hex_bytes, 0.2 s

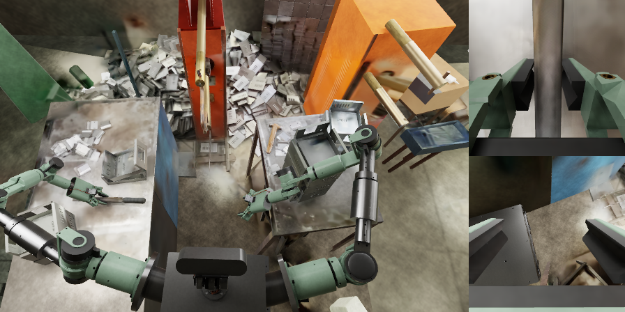R 46 1257 428, -55 83 10, 28 7 96, 73. L -679 1404 516, 45 89 -1, -3 0 -100, 26. Camera 1385, 1 87 49, 100 -1 0

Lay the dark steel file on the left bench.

8008008008008008000037E37F6841800800800FFF
